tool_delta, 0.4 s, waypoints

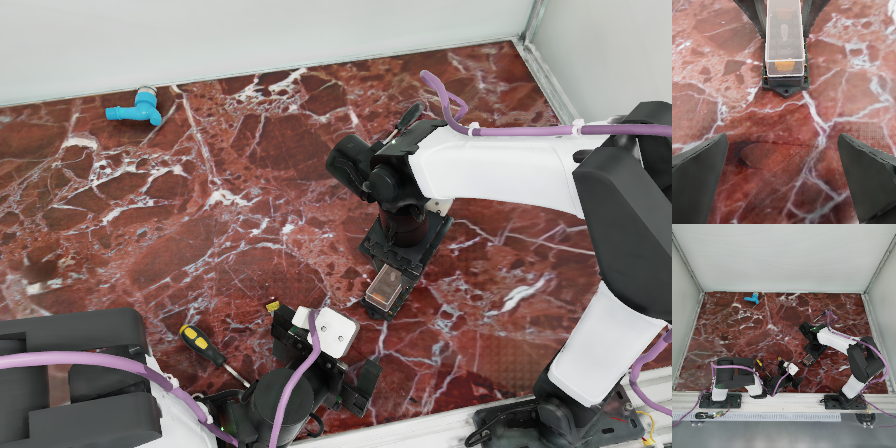R 81 674 379, 15 97 21, -83 1 55, 36. L 10 683 276, 54 23 81, 83 1 -56, 89. Camera 724, 0 83 56, 100 0 0

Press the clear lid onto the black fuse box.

R507489514506502498464 L501500500500500500501
